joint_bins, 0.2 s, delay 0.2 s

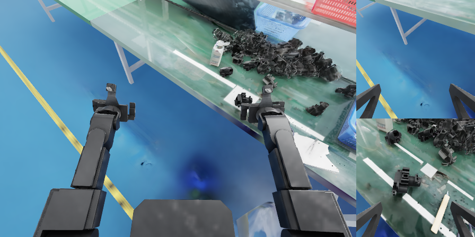R joints -5 9 -1 -86 1 -1 35, 601 -288 97, 83 -13 -55, -4 -98 17, 99. L joints 5 -9 -1 87 0 1 -34, 601 269 102, 84 9 -54, 1 -99 -16, 99. Torso joints 20. Base. Camera 220 26 618, 52 1 -85, 1 -100 0

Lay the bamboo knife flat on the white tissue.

128 128 128 128 128 128 128 253 128 128 128 128 128 128 128 253 128 134 122 131
